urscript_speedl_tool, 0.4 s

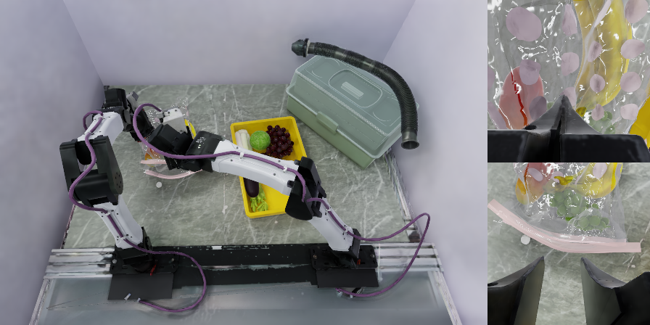R -183 750 469, -37 65 66, 89 4 46, 39. L -295 852 616, 27 80 53, 83 -47 29, 0. Camera 942, 1 86 51, 100 -1 0

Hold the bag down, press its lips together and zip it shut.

speedl(in_tool([0.013, 0.006, 0.028, -0.02, 0.00, 0.02]), a=5) # right
rq_move(139) # right
speedl(in_tool([0.000, 0.000, 0.000, 0.00, 0.00, 0.00]), a=5) # left
rq_move(255) # left
